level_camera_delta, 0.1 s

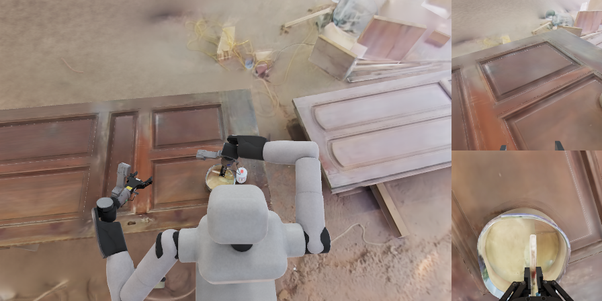R -25 1271 556, -13 99 3, 29 1 96, 7. L -398 1186 501, 28 57 77, 94 2 -35, 70. Camera 1359, -1 88 47, 100 1 0

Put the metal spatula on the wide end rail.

R499497503501500500493
